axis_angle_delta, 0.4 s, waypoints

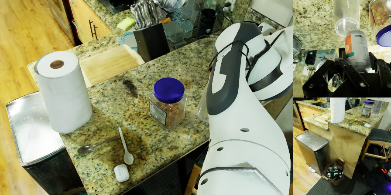R 720 -288 273, 61 22 -76, -33 95 1, 51. Camera 150 -5 825, 64 -4 -77, -7 -100 0

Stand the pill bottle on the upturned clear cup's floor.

position: 1.0 -1.5 -1.3; rotation: -0.19 0.00 -0.98 3.3; gripper: 1.1
